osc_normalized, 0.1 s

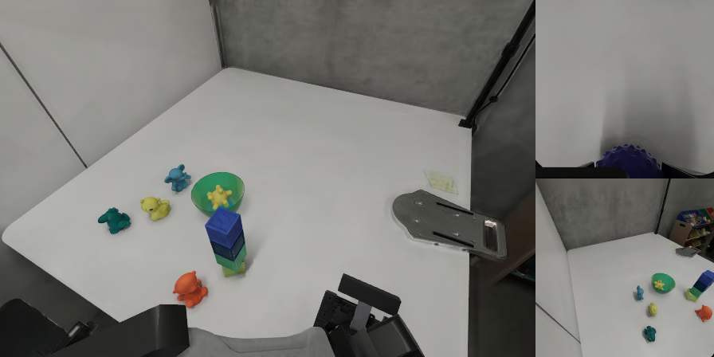R 412 -351 52, 63 2 -78, 0 -100 -2, 74. Camera 224 -302 668, 61 33 -72, 45 -89 -3

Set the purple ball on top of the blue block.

[0.001, -0.001, -0.002, 0.000, 0.000, 0.000, -1.00]
